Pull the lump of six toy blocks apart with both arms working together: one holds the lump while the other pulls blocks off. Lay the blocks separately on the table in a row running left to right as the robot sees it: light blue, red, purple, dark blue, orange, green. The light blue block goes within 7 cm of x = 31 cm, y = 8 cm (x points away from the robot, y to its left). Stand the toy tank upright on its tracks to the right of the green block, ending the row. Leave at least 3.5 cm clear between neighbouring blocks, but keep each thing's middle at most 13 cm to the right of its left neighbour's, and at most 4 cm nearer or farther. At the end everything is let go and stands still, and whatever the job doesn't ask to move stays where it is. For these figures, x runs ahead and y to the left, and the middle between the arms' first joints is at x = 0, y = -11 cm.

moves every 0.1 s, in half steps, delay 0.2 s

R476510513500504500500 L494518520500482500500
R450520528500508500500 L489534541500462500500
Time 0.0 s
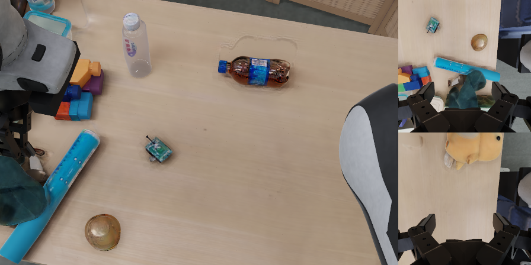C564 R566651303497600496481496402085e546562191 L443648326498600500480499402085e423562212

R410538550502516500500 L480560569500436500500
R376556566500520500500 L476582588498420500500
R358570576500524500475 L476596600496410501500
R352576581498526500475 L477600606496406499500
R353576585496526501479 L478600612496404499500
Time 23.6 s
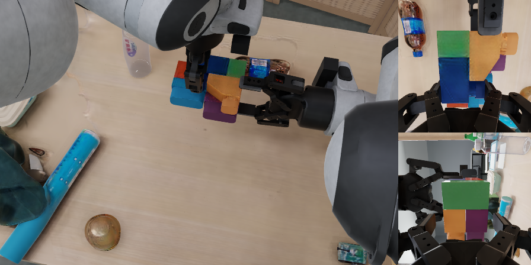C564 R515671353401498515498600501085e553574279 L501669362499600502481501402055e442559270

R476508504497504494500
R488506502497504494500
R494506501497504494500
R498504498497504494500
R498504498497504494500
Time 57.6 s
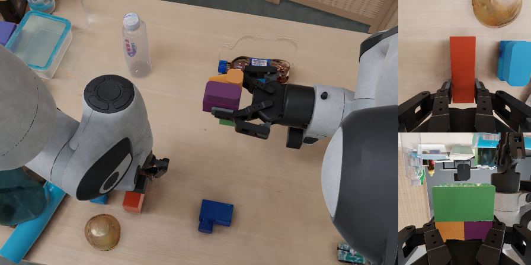C564 R509671353402498517483499402059e552574278 L471718333502600501402502517030e441562278

hold
hold
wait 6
L498498498500500500522
L498496498500500500522
L498496498500500500522
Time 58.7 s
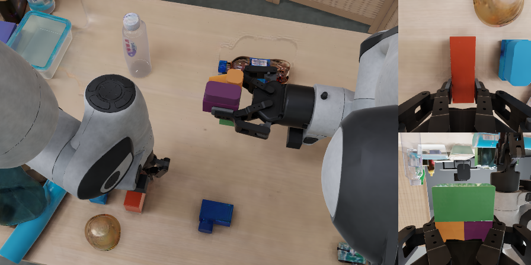C564 R509671353402498517483499402059e552574278 L471718333502600501402502517030e441562279

L498496498500500500515
L498468498500500500505
L498440498
L504394497
L505356495
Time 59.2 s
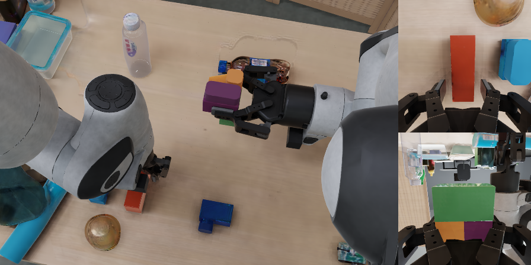C564 R509671353402498517483499402059e552574278 L472717334502600501401502517052e441561276

L528336497
L548330497
L575336500498504502500
L593348499
L607358498
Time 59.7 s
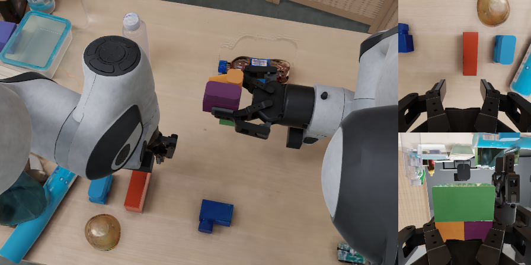C564 R509671353402498517483499402059e552574278 L478691336502600503401501517052e437555255

L612366499494500499500
L614370501491500498500
L613372503491498498500
L613374515491498498500
L613376526492498500500
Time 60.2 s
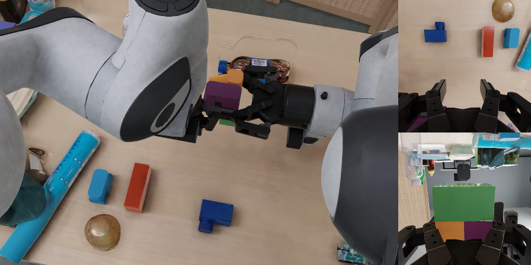C564 R509671353402498517483499402059e552574278 L495668337501600504402501519052e436555245

L604402564490500500500
L592428601490500500500
L572480631488500502500
L556524648488500502500
L534572605488500502500
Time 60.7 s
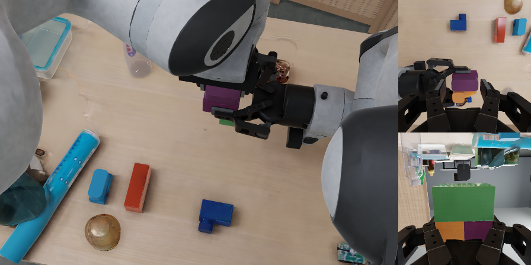C564 R509671353402498517483499402059e552574278 L513645347503600505402502520052e439556252

L519600557488498502500
L511596516490498502500
L509576496
L509550492
L506534491
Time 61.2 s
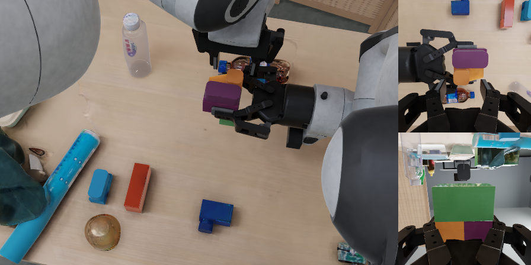C564 R509671353402498517483499402059e552574278 L516658359502600500402502519052e444559269

L507520493
L507514495
L506508497
L506506499
L506506499
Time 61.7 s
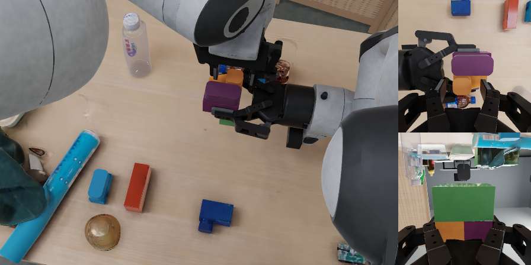C564 R509671353402498517483499402059e552574278 L516663358502600499402502519052e445560270

L506506499
L506506499
L504506499
L502504500
hold
hold
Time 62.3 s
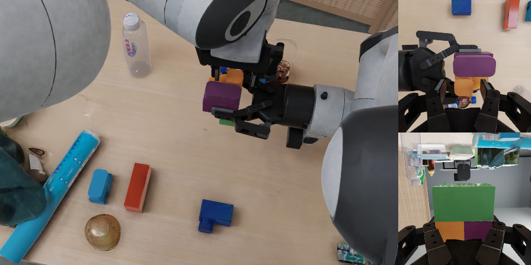C564 R509671353402498517483499402059e552574278 L517663357502600500402502519052e445560270

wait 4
L500500502500500500460
L500500502500500500460
L500500502500500500460
L500500502500500500462
L500500502500500500472
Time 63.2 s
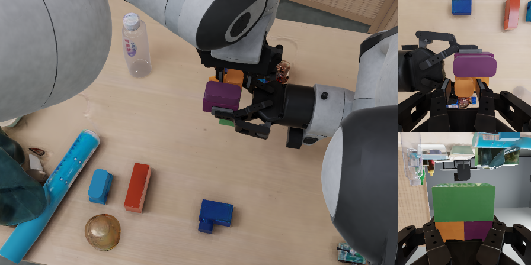C564 R509671353402498517483499402059e552574278 L517663357502600499402502519033e445560271

L500500500500500500479
L500500500500500500480
L500500500500500500480
L500500500500500500480
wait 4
R498498498500500500527
R500498498500500500527
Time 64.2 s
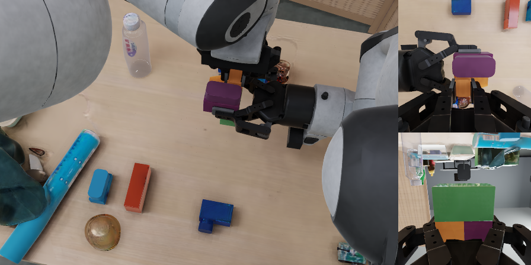C564 R509671353402498518482499402059e552574278 L517663357502600500402502519020e445560271

R500498498500500500527
R502500500500500500519
R502502502500502498511
hold
R514524499
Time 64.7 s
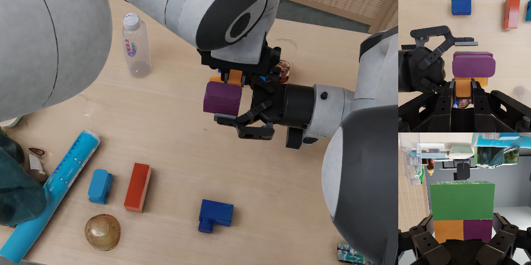C564 R508670353402498517483499401084e552574278 L517664357502600499402502519020e445560271

R526546497
R536562495
R540574495
R532558498
R521538502
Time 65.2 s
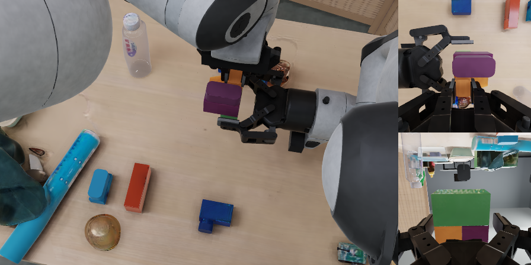C564 R510674352402499518482499402085e553575279 L517664357502600500402502519020e445560271

R511520504
R507508505
R505504505
R505504503
R504504499
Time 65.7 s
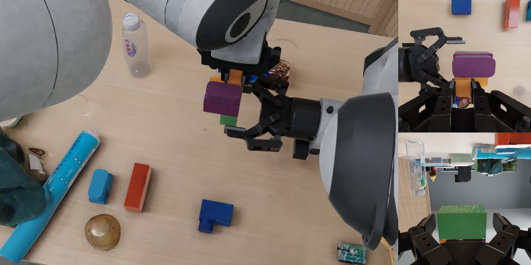C564 R513680352402499518482499402085e554579283 L517664357502600500402502519020e445560271

R502502498
hold
hold
hold
hold
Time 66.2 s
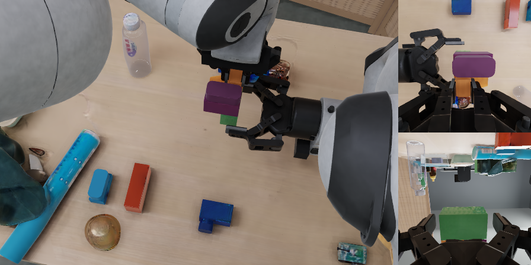C564 R514681352402498518482499402085e554580284 L517664358502600500402502519020e445560271

R500498498500500500460
R500498498500500500460
R500498498500500500460
R500498500500500500460
R500498500500500500460
R498498498500500500460
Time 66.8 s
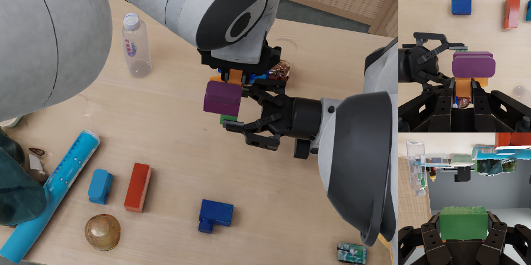C564 R514681352402498518482499402060e554580284 L517663358502600500402502519020e445560271

R498498498500500500460
R498498498500500500460
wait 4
L501494504494502501490
L501490508490502502490
L502484510486502503490
L503478514484502503490
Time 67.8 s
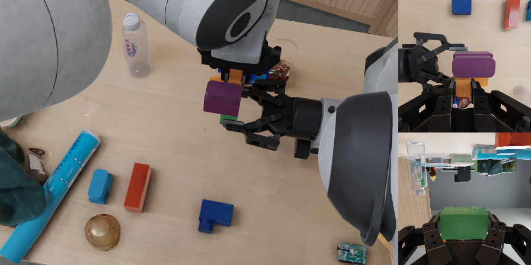C564 R514680352402498518482499402060e554580284 L517663357502600499402502519020e445560271

R500506500 L505468513488502500490
R502508498 L505460515490502500490
R502512498 L505440515495502497490
R502512498 L505424513
R503506504 L500418502501502496490
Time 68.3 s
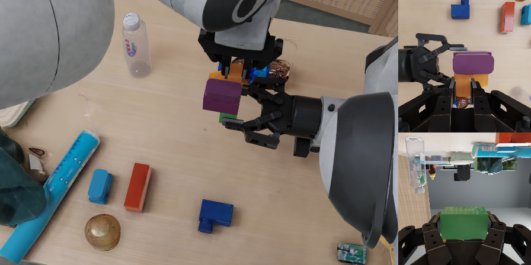C564 R514680352402498517483499402060e554579284 L517658359500600496402501519020e445560272

R501502508 L497414493504500497490
R501500508 L495438487
R501500508 L493462483
R501500508 L495486483494500499490
R501500508 L497500484492500500490
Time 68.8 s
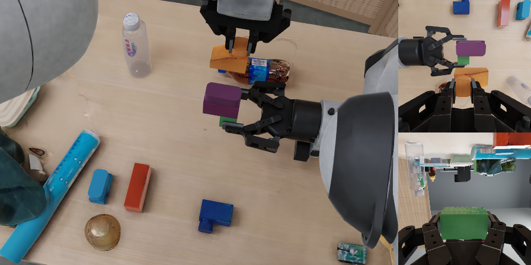C564 R514681351402499518482498402060e554579284 L518645361501600501402501519020e444559269

R501500506 L497506486491500498490
L500504488491502498490
L500504490493502497490
L499504494
hold
